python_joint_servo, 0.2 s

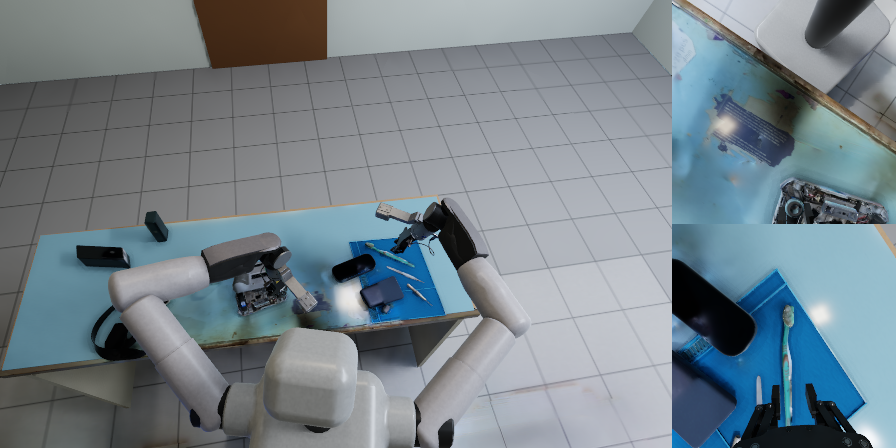R joints 97 41 -104 -65 42 38 63, 556 -195 87, 13 32 -94, 93 -37 0, 26. L joints -120 43 127 -110 -22 12 -69, 369 158 73, 1 0 -100, -74 68 0, 18. Camera -99 -23 1244, 53 2 -85, 8 -100 2
right.servo_j([1.696, 0.711, -1.821, -1.140, 0.729, 0.668, 1.099])
right.gripper.move(0.026)
left.servo_j([-2.103, 0.747, 2.223, -1.913, -0.381, 0.218, -1.199])
left.gripper.move(0.018)

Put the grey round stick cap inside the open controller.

right.gripper.move(0.027)
left.servo_j([-2.161, 0.890, 2.308, -1.968, -0.246, -0.045, -1.219])
left.gripper.move(0.000)
